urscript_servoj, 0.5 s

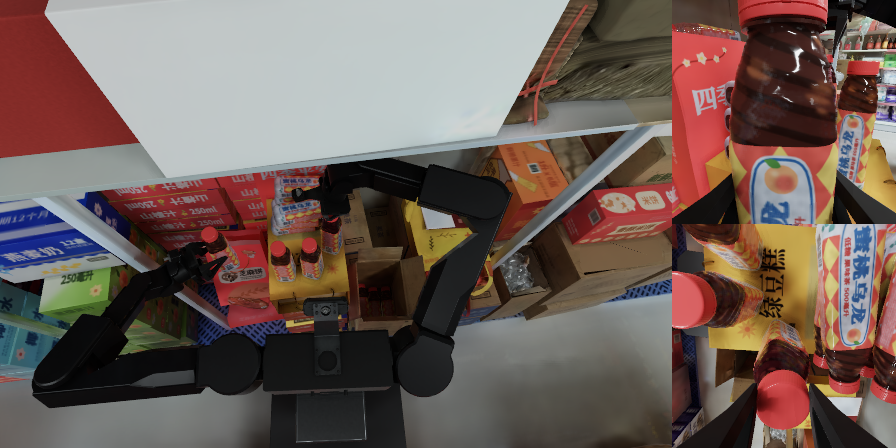R joints -121 23 103 -94 -117 31 76, 376 -10 829, -3 21 -98, 99 13 -1, 36. L joints 93 -93 -114 107 64 -43 34, 318 302 735, 47 -88 10, -88 -47 1, 55. Camera -108 -29 1699, 46 0 -89, -4 -100 -2
servoj([-2.1095, 0.4036, 1.7936, -1.6320, -2.0502, 0.5377, 1.3307]) # right
rq_move(164) # right
servoj([1.6227, -1.6234, -1.9914, 1.8730, 1.1126, -0.7541, 0.5896]) # left
rq_move(116) # left

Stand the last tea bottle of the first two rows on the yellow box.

servoj([-2.1080, 0.2808, 1.8250, -1.5228, -2.0252, 0.7451, 1.2798]) # right
rq_move(255) # right
rq_move(218) # left
